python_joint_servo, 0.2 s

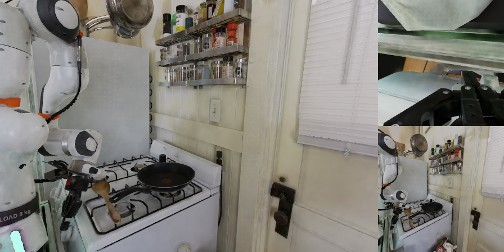R joints 34 10 -1 -172 -15 145 41, 118 47 6, -40 -43 -81, -19 90 -39, 0. Camera 76 -645 464, 63 75 -17, 77 -64 3
arm.servo_j([0.588, 0.169, -0.022, -2.996, -0.264, 2.531, 0.711])
arm.gripper.move(0.000)

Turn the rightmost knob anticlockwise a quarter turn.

arm.servo_j([0.602, 0.213, -0.002, -2.964, -0.250, 2.535, 0.724])
